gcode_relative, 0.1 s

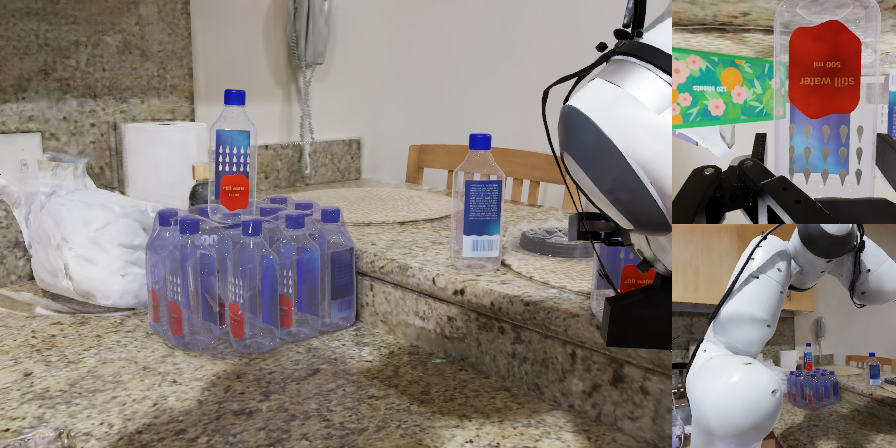R 707 -119 210, 84 49 -25, -50 86 0, 77. Camera -44 -345 370, 75 63 -21, 64 -77 0

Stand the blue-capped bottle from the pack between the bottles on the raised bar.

G91 G1 X-6.9 Y-3.6 Z2.0 A0.0 B0.0 C0.0 S87.1
